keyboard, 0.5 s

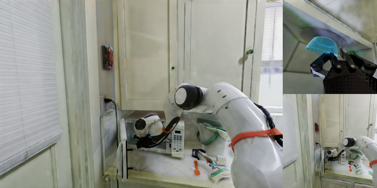R 11 473 1071, 6 60 80, -97 21 -9, 32. Camera 560, 0 10 99, 100 1 0

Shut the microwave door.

> a1 r9 s12 x1
